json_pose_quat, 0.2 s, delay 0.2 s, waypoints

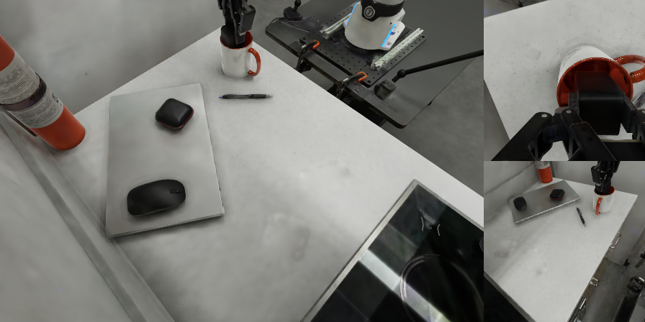R 488 -126 114, 0 0 -100, 21 98 0, 41. Camera 861 312 530, -32 -35 -88, -74 67 0
{"arm": {"position": [0.488, -0.126, 0.114], "rotation": [0.001, -0.105, -0.994, 0.002], "gripper": 0.041}}

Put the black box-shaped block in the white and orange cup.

{"arm": {"position": [0.483, -0.126, 0.098], "rotation": [-0.002, -0.105, -0.994, 0.004], "gripper": 0.019}}
